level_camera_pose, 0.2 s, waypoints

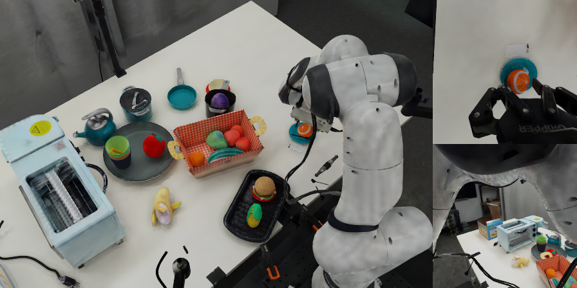R 321 1198 888, -9 100 4, -87 -10 48, 62. Camera 1233, 0 83 56, 100 0 0
R580799472491600504413490548062

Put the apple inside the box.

R580790472491600504412490546062
